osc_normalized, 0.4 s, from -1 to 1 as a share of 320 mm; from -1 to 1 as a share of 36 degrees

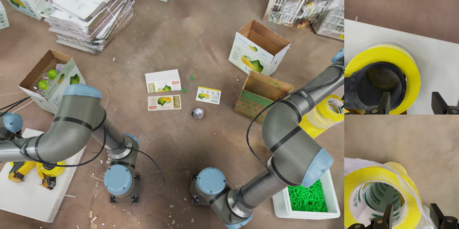R 293 -813 323, 0 1 -100, -74 -67 -1, 51. L 176 710 162, 0 0 -100, 100 -1 0, 54. Camera -231 -43 1269, 46 1 -89, 1 -100 -1

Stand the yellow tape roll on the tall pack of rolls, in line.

[0.002, -0.001, -0.027, 0.000, 0.000, 0.000, -0.18, 0.000, 0.000, 0.000, 0.000, 0.000, 0.000, -0.23]
